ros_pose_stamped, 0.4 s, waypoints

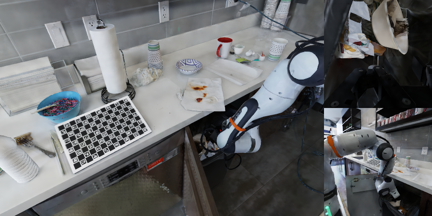R 615 -66 -295, 49 1 -87, 80 39 46, 50. Camera 167 508 525, 66 -37 -65, -52 -85 -5
pose: {position: {x: 0.6152, y: -0.0660, z: -0.2951}, orientation: {x: 0.533, y: 0.807, z: 0.145, w: 0.210}}
gripper: {position: 0.0497}

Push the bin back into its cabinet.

pose: {position: {x: 0.5672, y: -0.0776, z: -0.2813}, orientation: {x: 0.544, y: 0.809, z: 0.123, w: 0.183}}
gripper: {position: 0.0348}
